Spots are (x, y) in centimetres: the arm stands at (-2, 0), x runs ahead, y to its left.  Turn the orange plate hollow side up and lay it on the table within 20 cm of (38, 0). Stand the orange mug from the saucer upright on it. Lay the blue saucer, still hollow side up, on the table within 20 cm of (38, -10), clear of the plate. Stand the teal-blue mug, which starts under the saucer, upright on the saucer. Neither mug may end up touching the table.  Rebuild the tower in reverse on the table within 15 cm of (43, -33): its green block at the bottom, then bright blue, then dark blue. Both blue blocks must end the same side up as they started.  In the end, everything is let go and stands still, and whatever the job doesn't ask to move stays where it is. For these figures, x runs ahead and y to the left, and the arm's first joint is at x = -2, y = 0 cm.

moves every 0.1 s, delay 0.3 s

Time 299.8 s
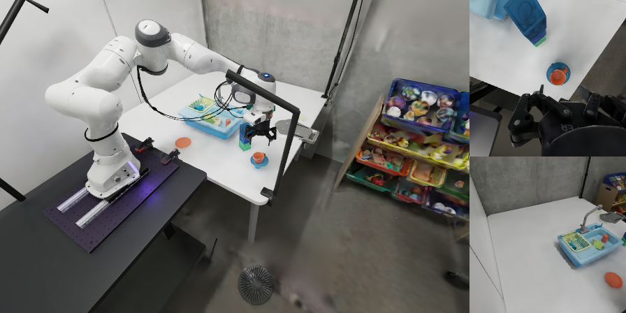C545 R532670443501600499599499488088e421567469

R499515500500496501500
R499530500500493501500
R500541500500491501500
R501540499499492500500
R503536498499495500500
R503530500499497499500
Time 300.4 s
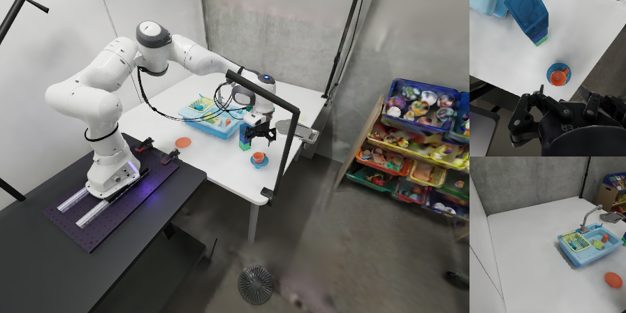C545 R531673443500600500600500492088e421569469

R503525501
R503519502
R503516502
R503514502
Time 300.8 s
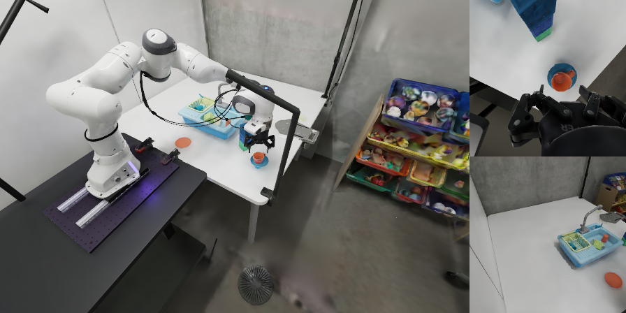C545 R531684442499600499600501497088e423575469

R503514502
R502514501
R502514501
R502514501
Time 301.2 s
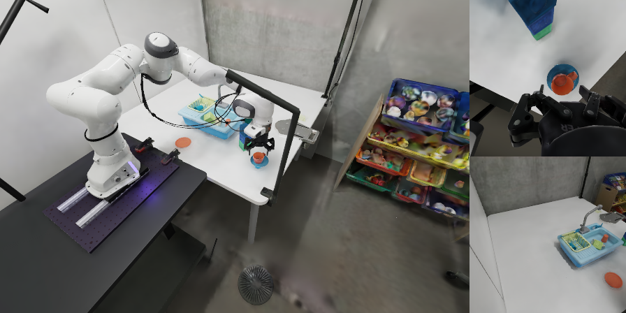C545 R531688442499600499600501498088e424577469

R502512501
R502509501
R502506501
R502504501
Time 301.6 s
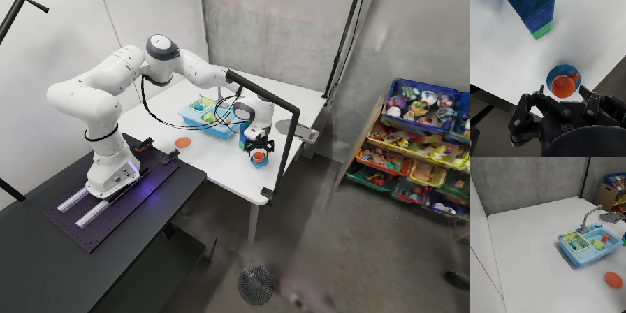C545 R531691442499600499600501498088e425579469

R501503502
R501503502
R500501502
hold
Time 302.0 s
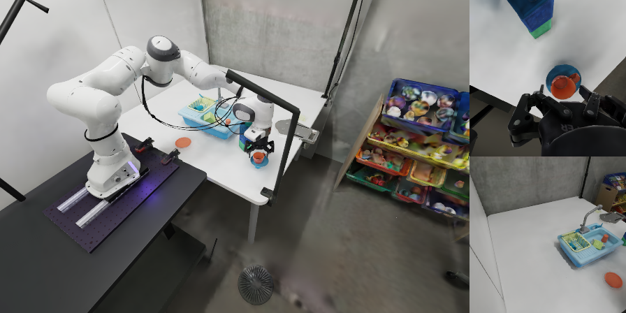C545 R532692442500600499600500498088e425580469

R499498501
R499498501
R499498501
R499498501
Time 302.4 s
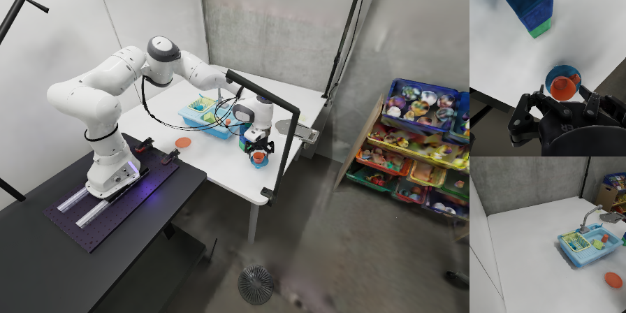C545 R532693442500600499600500498088e425580468

R499498501
R499498501
R498499501
hold
R498500499
R498500499
R498500498
R498500498
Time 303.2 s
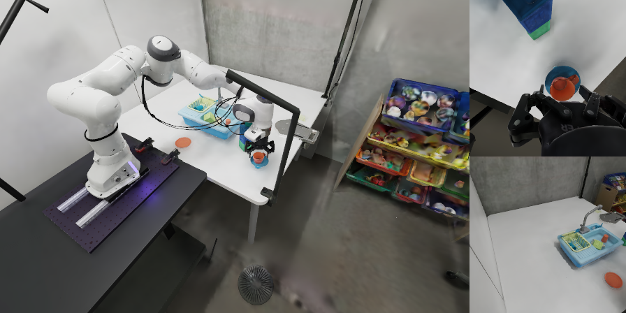C545 R532693443500600500600500498088e425579468

R498500498
R499500498
R499500499
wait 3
R499499500500499500460
R499499500500499500460
R499499500500500500460
R499499500500500500460
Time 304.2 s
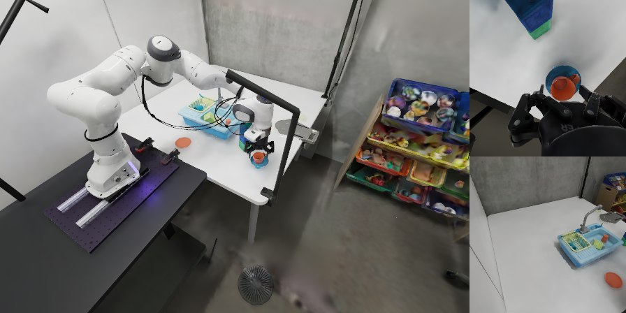C545 R532693442500600500600500498086e425579468

R500500500500500500460
R500500500500500500460
R500500500500500500460
R500500500500500500460
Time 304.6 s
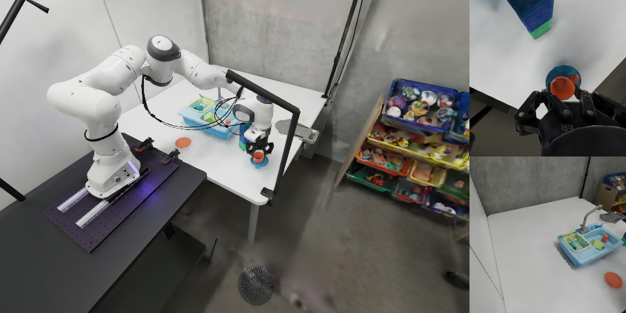C545 R532693442500600500600500498059e425579468

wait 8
R500487500
R500474500
R487468506499494500490
R473466511499489501490
R461470516500485501490
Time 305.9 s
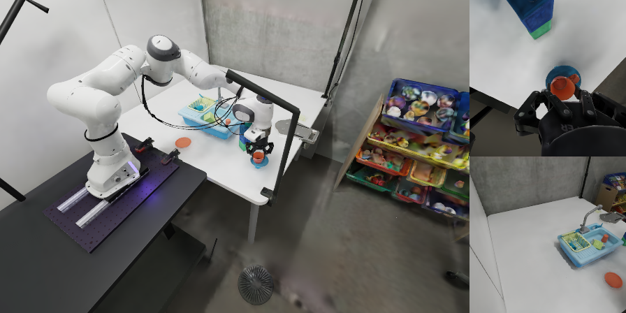C545 R532692442500600500600500498059e425578468

R452480519500484502490
R449489518499484501490
R450494516499484501490
R464495510499488500490
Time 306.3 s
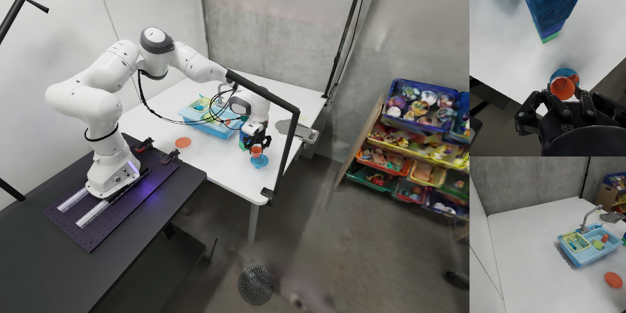C545 R527684446501600500600499509059e419572471

R467496510500488499490
R468496512500487498490
R465496515501486497490
R473496514502490497490
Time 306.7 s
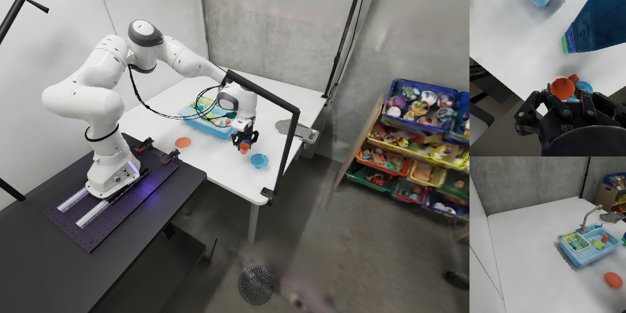C545 R512684452498600499597502525059e408568476

R471497516502489497490
R470497517502488497490
R466498519502486497490
R475497516502490497490
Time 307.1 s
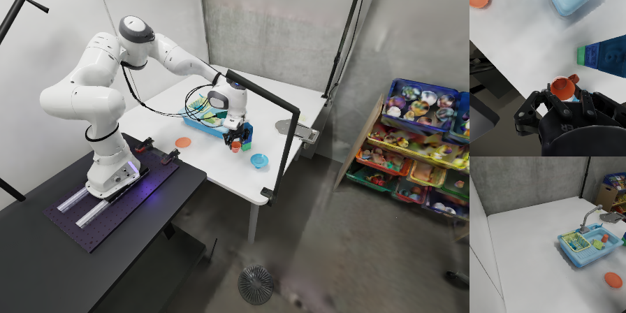C545 R500685455498600498592503538059e399565478

R473496517502490497490
R472496517502488497490
R469497519503487497490
R477496516503490496490
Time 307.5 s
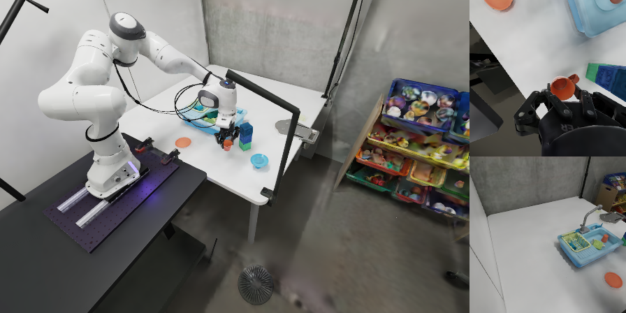C545 R489686460497600498586504550059e389563480

R476496517503490496490
R474496518502488496490
R470496520502487497490
R478495517502490497490e476487494
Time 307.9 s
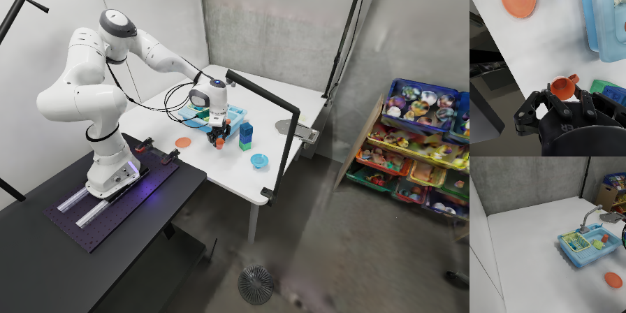C545 R478687465497600498579504561059e380560480

R477495518503490496490
R475496519503489496490
R471496521504487497490
R479495517503490497490
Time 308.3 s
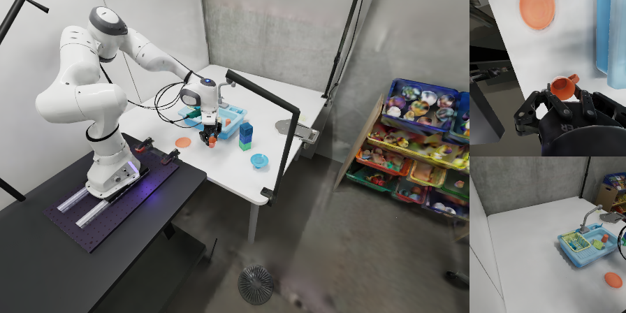C545 R467689469497600497570504572059e371557479

R478495518503490497490
R476496519503489496490
R472497522503488496490
R480496518503491496490
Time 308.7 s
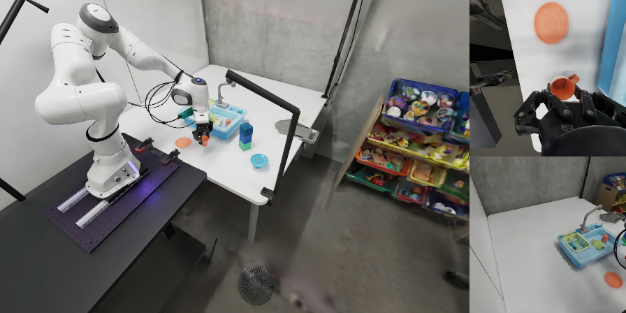C545 R456690474497600497559504581059e364554476

R478496519503490497490
R477496520503489497490
R473497522504488497490
R481496519504491497490
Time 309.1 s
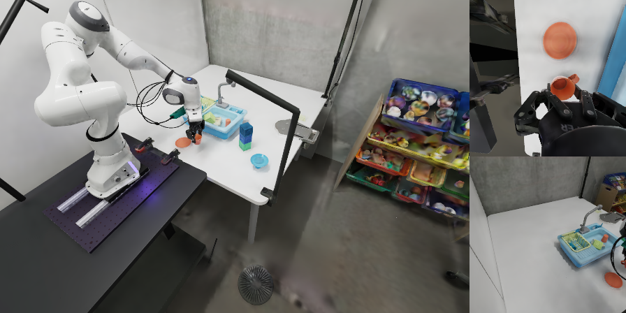C545 R445691478498600497548504588059e356552473

R479498520504491497490
R478500520503490497490
R478502521504489497490
R482502520503491497490
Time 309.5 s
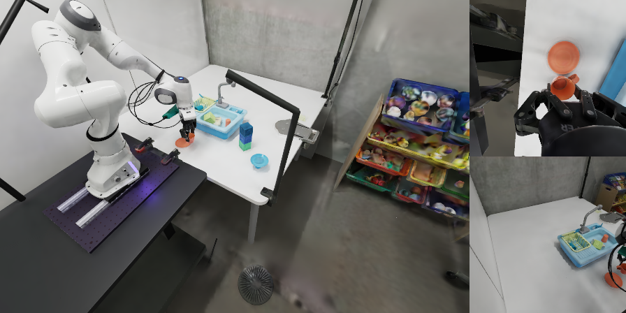C545 R434692483497600497535504594059e349551470

R489506517503494496490
R497508514503496496490
R503509512504498497490
R508509512504499497490
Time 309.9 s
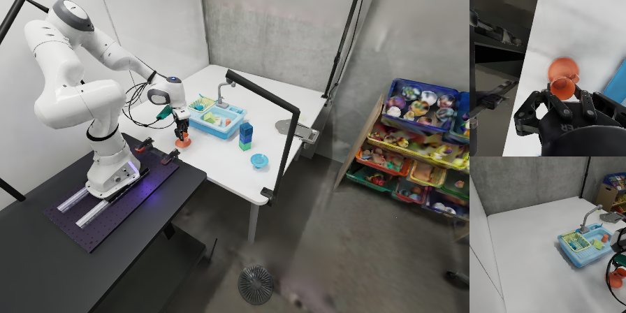C545 R424694487497600497523503597059e344550467

R513508512503500497490
R516509511503501496490
R519510511503502496490
R520512511502502496490
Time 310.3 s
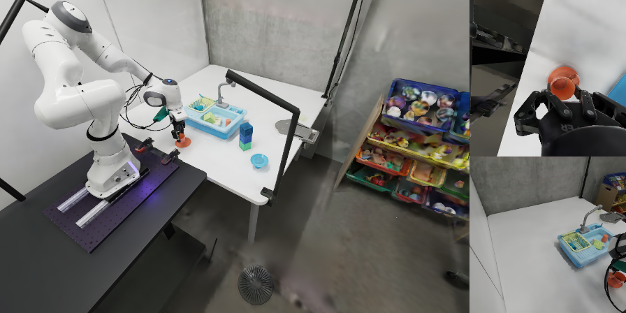C545 R419697487497600498518503598059e342551467

R521513511502503496490
R522511511502503496490
R522508511502503496490
R522506511502503496490
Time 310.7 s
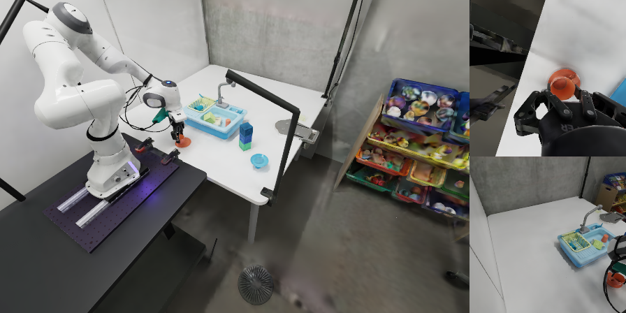C545 R418699488497600498517502599059e342552467

R521504511503503496490
R521504511503503496490
R520504510502502496490
R518503508502502497490
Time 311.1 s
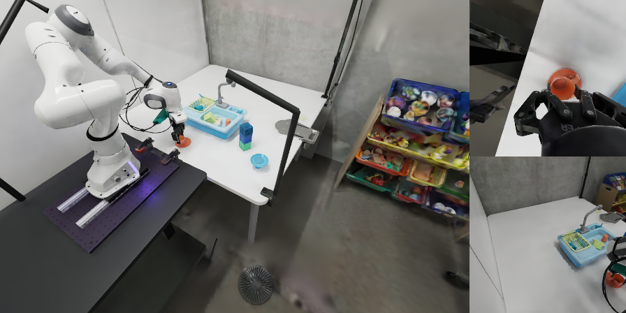C545 R418701488497600498517503599059e342554468

R514502506
R508501504
R503499502
R499498501
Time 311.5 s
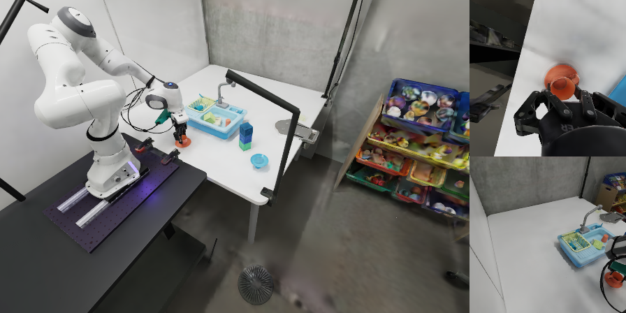C545 R422702490500600500519500598059e342555469

R498497500
R498497500
R497497500
R497497499
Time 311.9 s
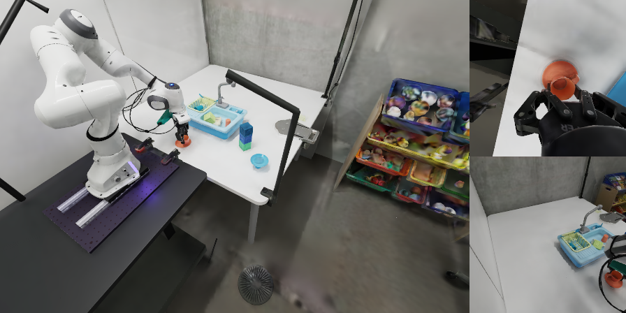C545 R424702490501600500519500598059e343557470

R496498499
R496498499
R496498499
R497498498
R498499497
R498499497
R498499498
R498499500
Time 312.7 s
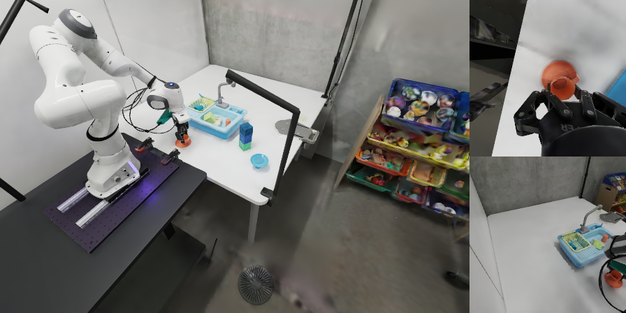C545 R424702491501600500519499598059e342557470

R498499501
R498499501
hold
hold
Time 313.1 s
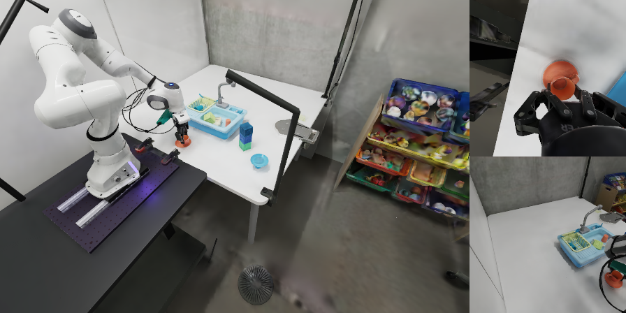C545 R424702490501600500519500598059e342557470

hold
hold
R496494500
R492487501
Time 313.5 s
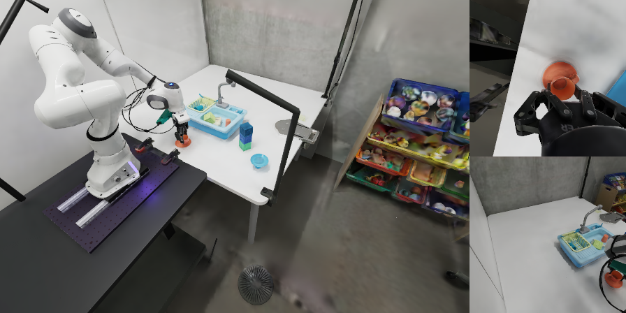C545 R423701490500600501519499598059e342556470

R491491501
R491496501
R493503499
R496507499
R497509499
R498509499
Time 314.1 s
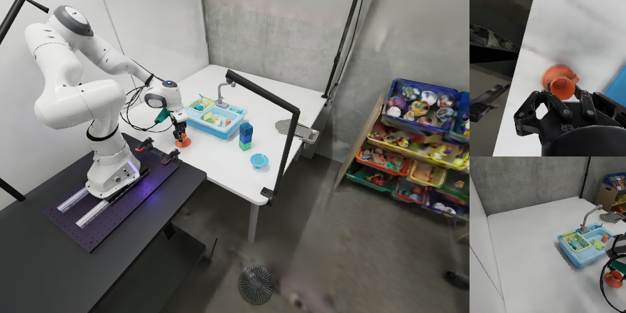C545 R421699491500600502518498598059e341554468

R499508499
R501507499
R501507500
R501507500
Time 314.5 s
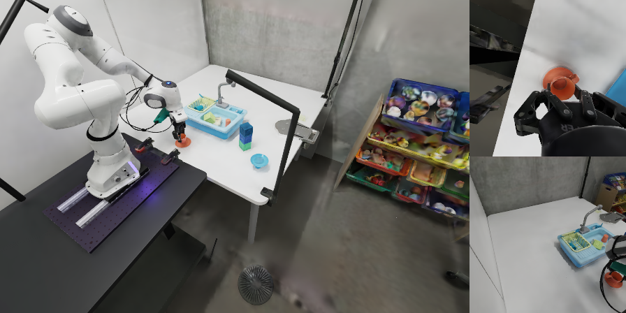C545 R419700491499600502518499598059e341554468

R501507500
R502506500
R504505500
R506504501
R506503502
R504502503
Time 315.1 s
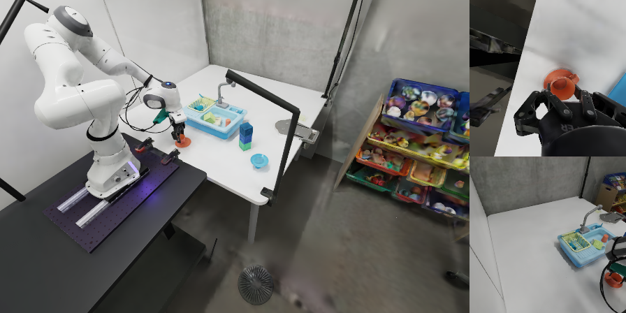C545 R418701490499600501519499598059e340554468

R503501502
R502500501
R501500500
hold
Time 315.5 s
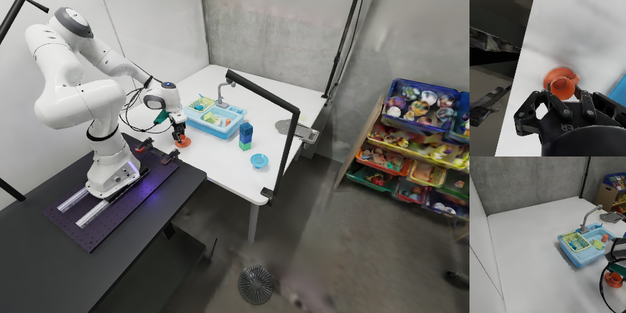C545 R419702490500600500519500598059e340556468

hold
hold
hold
hold
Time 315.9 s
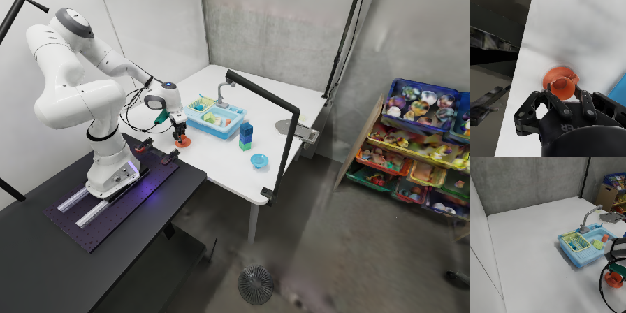C545 R420702491501600500520500598059e341556469

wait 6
R499499500500499500518
R499499500500499500517
R499499500500499500517
R499499500500499500512
hold
hold
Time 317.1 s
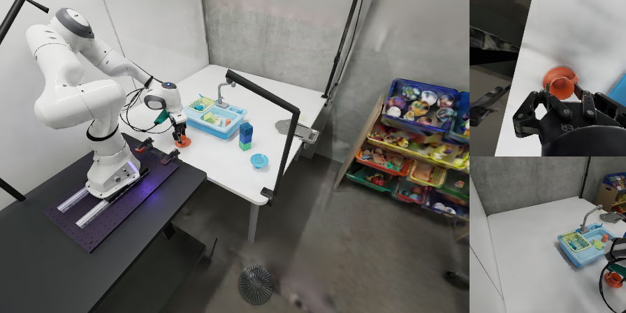C545 R420702491501600500520500598069e341556469

hold
hold
hold
hold
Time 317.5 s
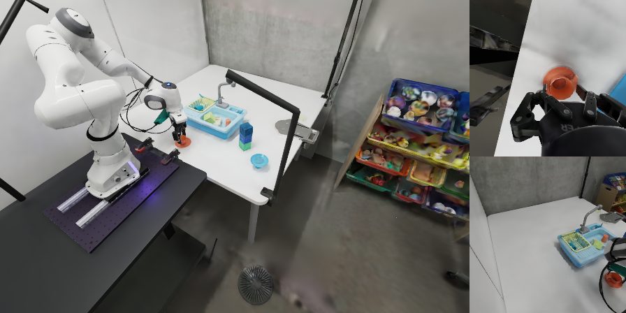C545 R420702491501600500519500598076e341556469

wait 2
R499486500
R499473500
R515462489505502498500
R530454478510505497500
R538463469512506497500
R540474466513506498500
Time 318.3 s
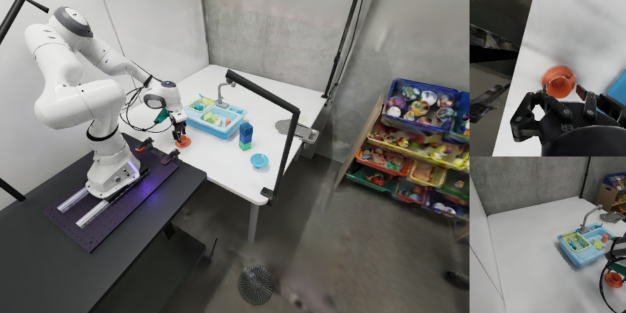C545 R421699492502600501518499598076e341554468

R540484468513505498500
R530491478510503499500
R530494482510503499500
R532494484511503499500
